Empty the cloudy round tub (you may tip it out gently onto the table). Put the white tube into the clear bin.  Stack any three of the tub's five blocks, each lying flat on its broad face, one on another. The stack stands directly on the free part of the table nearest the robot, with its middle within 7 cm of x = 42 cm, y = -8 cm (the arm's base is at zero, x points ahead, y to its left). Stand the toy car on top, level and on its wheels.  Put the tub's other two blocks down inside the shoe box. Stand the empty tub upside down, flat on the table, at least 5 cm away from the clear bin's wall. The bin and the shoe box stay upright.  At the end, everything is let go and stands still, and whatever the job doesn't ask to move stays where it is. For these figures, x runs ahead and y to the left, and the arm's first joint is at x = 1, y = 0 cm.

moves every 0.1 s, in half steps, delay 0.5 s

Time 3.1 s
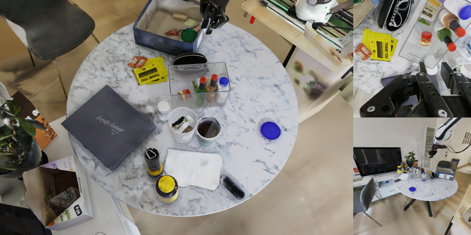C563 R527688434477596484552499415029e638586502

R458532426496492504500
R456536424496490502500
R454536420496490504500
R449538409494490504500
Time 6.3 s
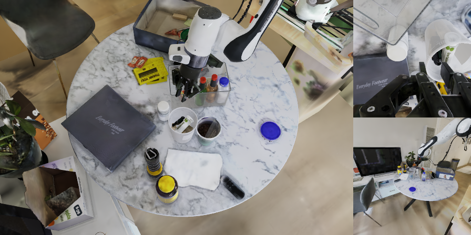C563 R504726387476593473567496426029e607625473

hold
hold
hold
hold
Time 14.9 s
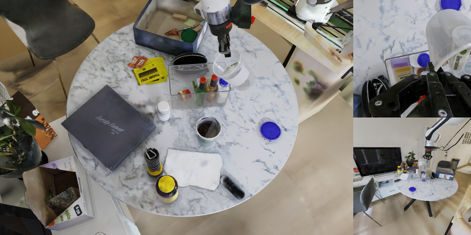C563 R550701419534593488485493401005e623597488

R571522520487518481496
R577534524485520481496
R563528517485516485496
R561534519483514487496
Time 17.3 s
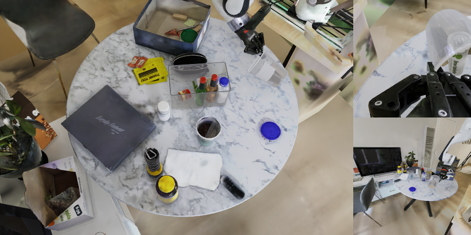C563 R599744450565557450439500421005e614601495

R499514476484504495496
R497512476484504497496
R497510478486504497496
R499508476486504499496
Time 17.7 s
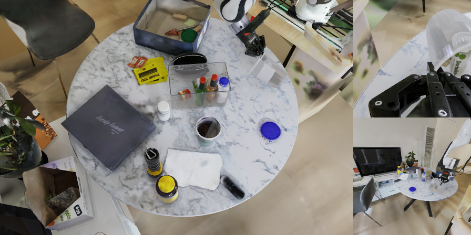C563 R603752454566553447436501423005e609606494

R499508476488504499496
R499504476488504499496
R499500478488502499496
R499496478488502501496
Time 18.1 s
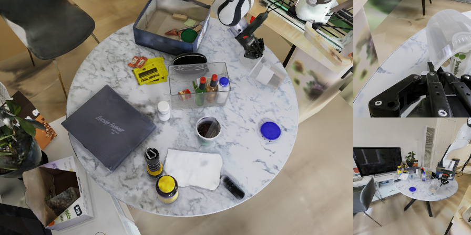C563 R603756454567551445436502423005e605610493

R499492478488504501496
R499492480488504501496
R499492480490504501496
R501494484492502500496
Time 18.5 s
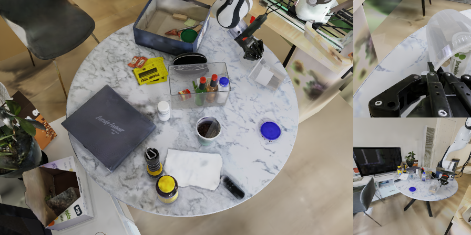C563 R603758454567550445436502423005e603613493

R501494490494502500496
R500496494
R500498496
hold
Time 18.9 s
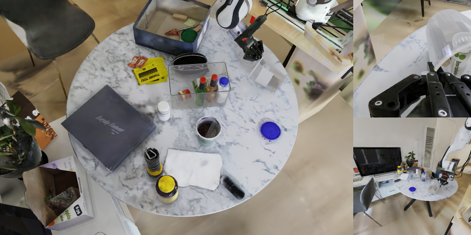C563 R603758453567549444436500423005e603613493

hold
hold
hold
hold
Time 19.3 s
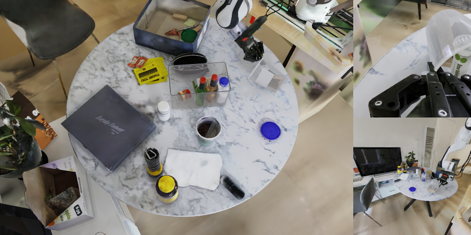C563 R603757451566547442435497424005e602613494

R500504502
R500510502
R500512502
R500512500
R498510500500500500526
R498506500500500500526
R498504500500500500523
R498506502502500502514
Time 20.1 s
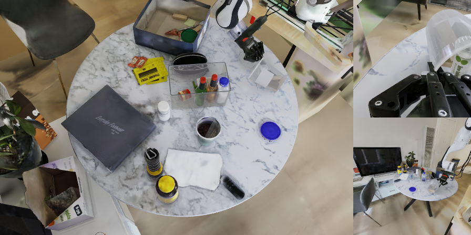C563 R603758451566547442435497424005e602614494

R498506502502500502505
R498508504
R498508504
R498508504
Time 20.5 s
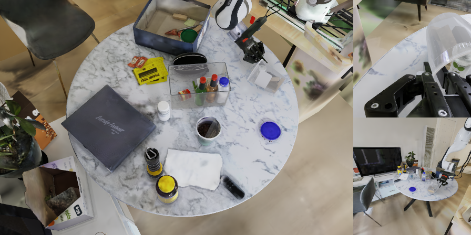C563 R603758451567546441435498424021e602614494

R498506504
R498506502
R498504502
R498504502
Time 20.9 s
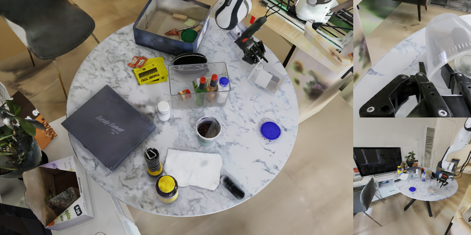C563 R603758451567546441435497424030e602614494

R479488519
R462472534
R462472536
R464430540
R470390541
R487362521508496502500
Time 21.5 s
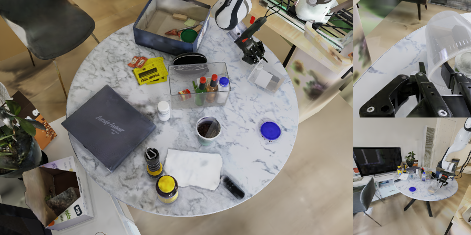C563 R603759451566547441435497424030e601615494

R502348504515498511500
R529380483527498521540
R549418474535496530540
R562458469540496536540
